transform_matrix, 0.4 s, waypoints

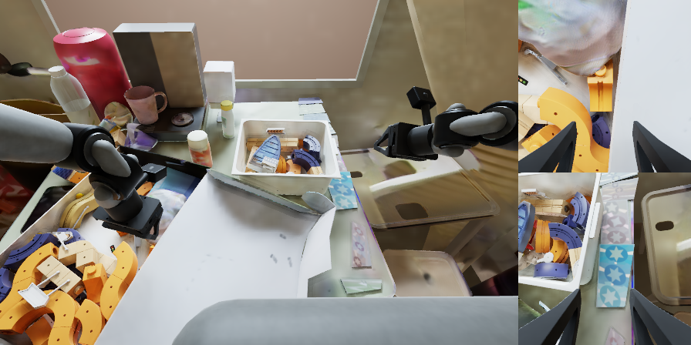R 522 -241 224, 66 24 -71, 10 -97 -24, 40. L 349 295 141, 6 -2 -100, -28 -96 0, 45. Base. Camera 63 62 608, 70 -1 -71, -1 -100 1
right matrix: 0.745 0.095 0.661 0.522 -0.092 -0.966 0.243 -0.241 0.661 -0.241 -0.710 0.224; gripper: 0.040
left matrix: 0.957 -0.283 0.059 0.349 -0.283 -0.959 -0.017 0.295 0.062 0.000 -0.998 0.141; gripper: 0.045
base: 0.000 0.000 0.000

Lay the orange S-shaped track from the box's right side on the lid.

right matrix: 0.745 0.097 0.660 0.522 -0.090 -0.966 0.243 -0.240 0.661 -0.240 -0.711 0.224; gripper: 0.042
left matrix: 0.973 -0.232 0.000 0.285 -0.232 -0.973 -0.006 0.351 0.001 0.006 -1.000 0.123
